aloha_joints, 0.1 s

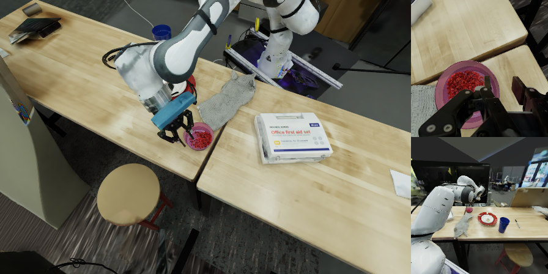R joints -6 40 9 -73 28 104 84, 705 138 92, -13 53 -84, 99 1 -14, 36. Camera 875 428 724, -32 -36 -88, -75 66 1
[-0.099, 0.692, 0.155, -1.278, 0.494, 1.822, 1.462, 0.40]

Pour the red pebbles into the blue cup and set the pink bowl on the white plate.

[-0.110, 0.772, 0.159, -1.153, 0.518, 1.758, 1.532, 0.41]
